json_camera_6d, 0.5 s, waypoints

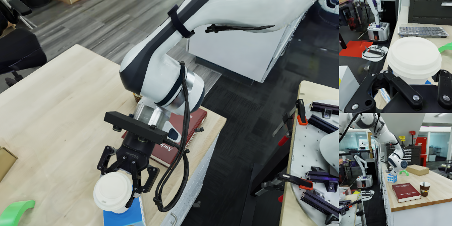R -125 192 498, -40 90 -19, -90 -34 28, 70. Camera 659, 0 -60 -80
{"arm": {"position": [-0.125, 0.192, 0.498], "rotation": [-0.184, -0.281, -0.942, -0.900, -0.338, 0.276], "gripper": 0.070}}

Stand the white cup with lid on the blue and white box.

{"arm": {"position": [-0.119, 0.195, 0.494], "rotation": [-0.150, -0.288, -0.946, -0.915, -0.323, 0.243], "gripper": 0.070}}
